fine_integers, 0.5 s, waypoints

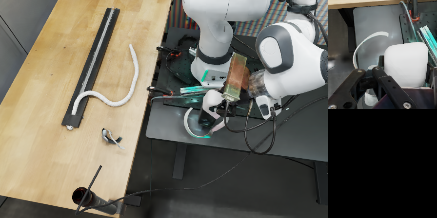R 231 31 179, -7 -56 -82, -99 10 2, 57. Camera 645 -53 887, -44 -9 -89, -21 98 0
23061,3119,17915,17693,-19478,5300,5672

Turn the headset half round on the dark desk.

23941,2690,19087,19321,-18227,6560,1612
